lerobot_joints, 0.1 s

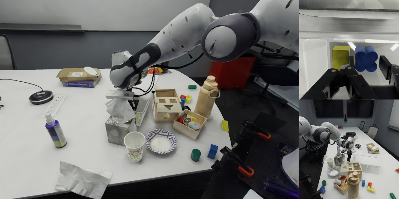R joints 7 75 2 -57 0 125 65, 712 117 47, -13 2 -99, 84 53 -10, 46. Camera 172 513 609, 57 -59 -57, -71 -71 3
{"j1.pos": 7.4, "j2.pos": 74.5, "j3.pos": 2.0, "j4.pos": -57.1, "j5.pos": 0.0, "j6.pos": 125.3, "j7.pos": 64.7, "grip.pos": 52}

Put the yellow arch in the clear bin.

{"j1.pos": 7.7, "j2.pos": 66.4, "j3.pos": 1.6, "j4.pos": -67.2, "j5.pos": -0.3, "j6.pos": 129.0, "j7.pos": 64.9, "grip.pos": 58}
